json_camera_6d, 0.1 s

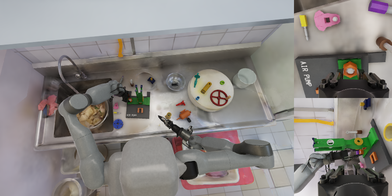R 92 140 1112, -76 -52 38, 15 43 89, 24. L -149 19 1313, 27 35 90, 10 -94 33, 34. Camera 1285, -2 -34 -94
{"right": {"position": [0.092, 0.140, 1.112], "rotation": [0.630, -0.734, 0.254, 0.146, 0.434, 0.889], "gripper": 0.024}, "left": {"position": [-0.149, 0.019, 1.313], "rotation": [-0.958, -0.001, 0.287, 0.100, -0.939, 0.331], "gripper": 0.034}}

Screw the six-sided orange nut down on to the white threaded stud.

{"right": {"position": [0.091, 0.140, 1.112], "rotation": [0.630, -0.734, 0.254, 0.147, 0.434, 0.889], "gripper": 0.023}, "left": {"position": [-0.149, 0.019, 1.315], "rotation": [-0.929, -0.148, 0.340, 0.262, -0.911, 0.319], "gripper": 0.000}}
